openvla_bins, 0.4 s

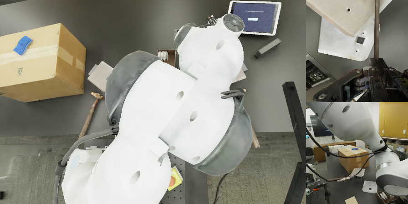R 234 -190 846, -4 15 99, -52 84 -15, 10. Camera 954, -20 -28 -94

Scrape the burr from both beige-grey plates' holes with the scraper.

127 127 128 128 125 126 0
